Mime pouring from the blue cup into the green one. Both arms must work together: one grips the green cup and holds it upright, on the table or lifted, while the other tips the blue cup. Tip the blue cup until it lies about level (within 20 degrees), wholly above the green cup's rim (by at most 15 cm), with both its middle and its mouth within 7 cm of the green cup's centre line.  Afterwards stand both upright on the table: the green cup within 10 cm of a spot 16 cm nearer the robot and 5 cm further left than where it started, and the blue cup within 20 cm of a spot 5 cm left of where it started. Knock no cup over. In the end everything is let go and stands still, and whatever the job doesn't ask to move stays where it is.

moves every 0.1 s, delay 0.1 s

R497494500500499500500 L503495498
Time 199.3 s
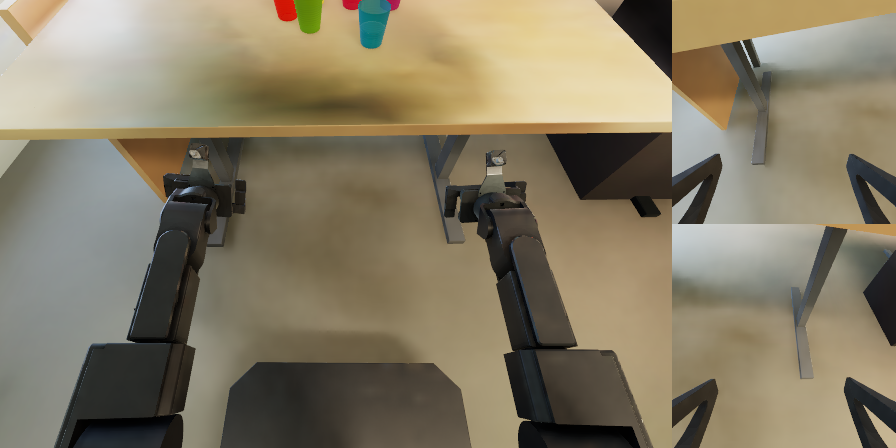C560 R573628348509553584599486498099e578605230 L435626351490551586598517501099e430605232

R492489500500497501500 L505488497501500500500
R485474501502494502500 L513475494503500499500
R480463501503492503500 L521467492504500498500
R475451502505490503500 L532458492506501497500
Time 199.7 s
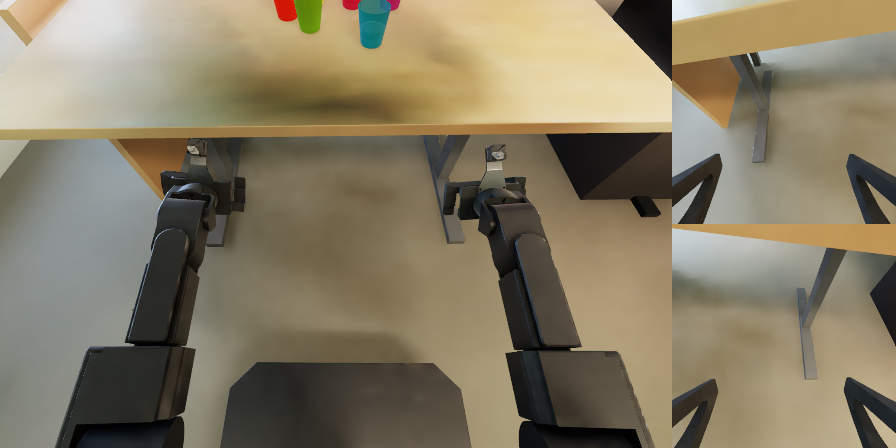C560 R569622348503554584599489504099e579605231 L438620349490551585599516503099e432605232

R471444502505488503500 L535452494506501497500
R467438504506487503500 L538447498507501496500
R466433506508486503500 L539445501508501496500
R463438505508485504500 L541444514508501496500
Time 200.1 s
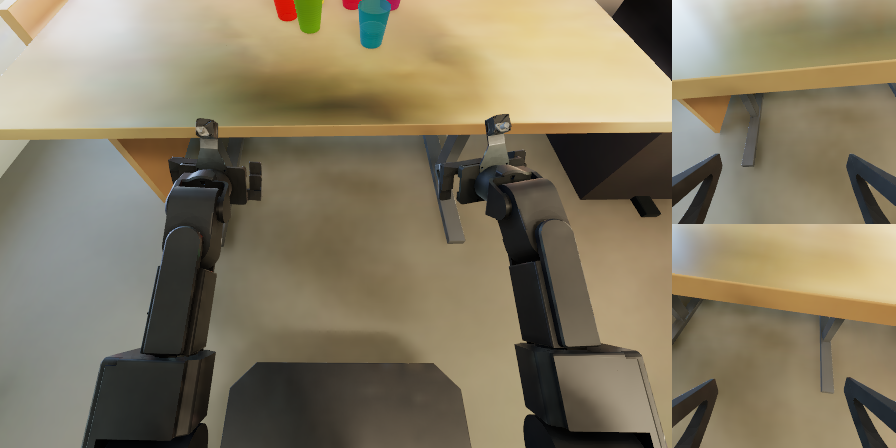C560 R556602347485550585598495521099e580604235 L451605346492549587599511503099e440606234

R463444503507485504500 L542441527509501496500
R464455507506485504500 L541446541509500495500
R465462512507486504500 L540456548508500495500
R468479526505487503500 L538475554505501497500e516482558
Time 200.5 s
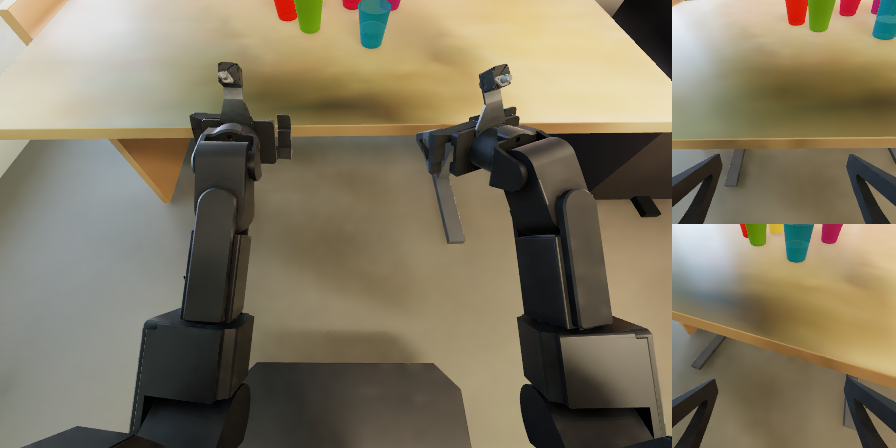C560 R540583350462539584591498542099e581601246 L468585361495539592600503504099e450604251

R469491537504487503500 L535487556503501497500e509479556
R475502546501490502500 L530497553502501499500
R478506548499492502500 L524501549501500499500
R483507539499494502500 L521504536500501498500
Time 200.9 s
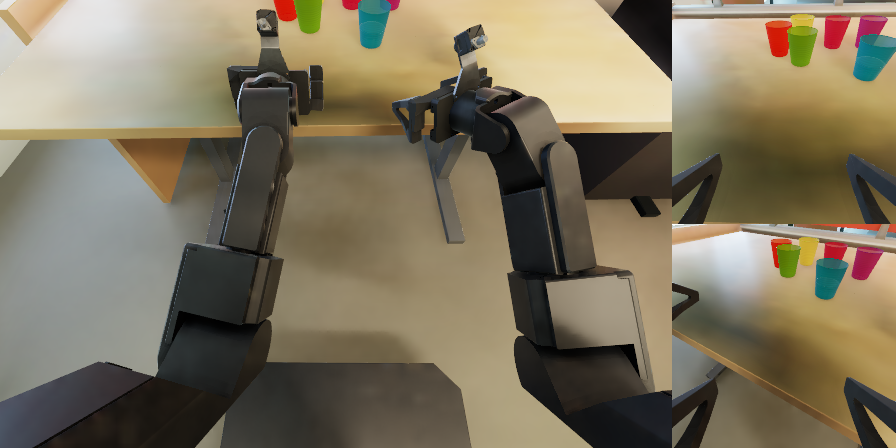C560 R532580364451534580585498553099e581597258 L478582379496535593600501504099e455598266

R487506529498496501500 L514502526e497484525
R491506514498497501500 L505501513e491490515
R492502506 L500497507501501504500
R493500502 L493496504
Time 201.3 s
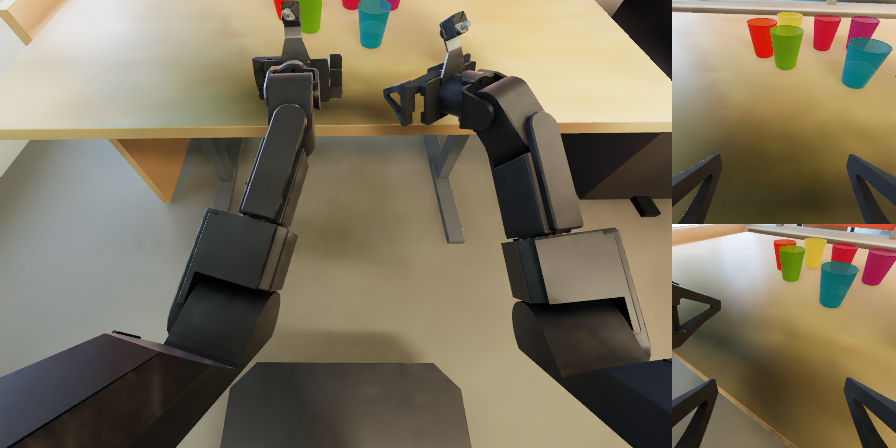C560 R531582371448535578583499556099e581594266 L484584384499536593600498502099e457594273

R494499501 L491497503
R494499501 L492496503
R495498501 L492496503
R496498501 L494496503
